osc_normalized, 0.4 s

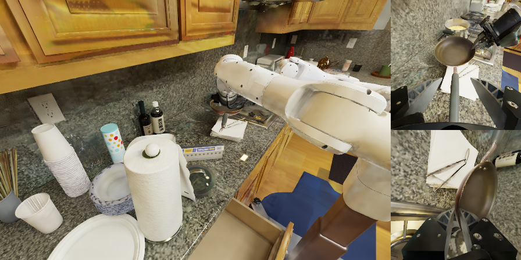R 585 -226 132, 57 20 -80, 72 35 60, 8. L 595 -16 216, 27 -65 -71, -92 -39 0, 63. Camera 290 682 580, 48 -67 -57, -81 -58 0

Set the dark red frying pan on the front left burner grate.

[0.001, -0.001, 0.002, 0.004, 0.001, 0.000, 1.00, 0.025, -0.016, -0.008, 0.004, -0.002, 0.004, -0.59]
